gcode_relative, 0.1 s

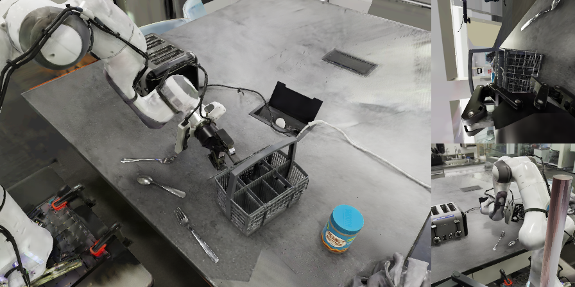R 514 -297 93, -26 -93 -25, 2 26 -97, 88. Camera 67 -619 765, 52 46 -72, 66 -75 0

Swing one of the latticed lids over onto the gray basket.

G91 G1 X1.4 Y6.9 Z9.6 A-0.6 B0.2 C-0.1 S88.0
